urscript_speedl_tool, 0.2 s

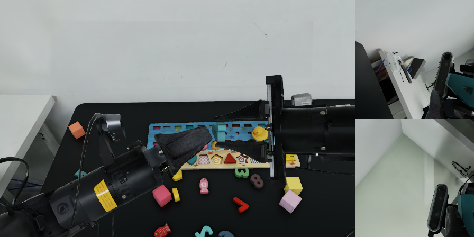R 55 287 236, -90 33 29, 0 65 -76, 28. L 12 292 226, 88 -9 48, 14 -90 -42, 51. Camera 642, -4 73 68, 100 5 0

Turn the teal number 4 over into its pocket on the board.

speedl(in_tool([0.000, 0.000, 0.000, 0.00, 0.00, 0.00]), a=5) # right
rq_move(255) # right
speedl(in_tool([-0.002, 0.002, -0.001, 0.00, 0.00, 0.00]), a=5) # left
rq_move(127) # left
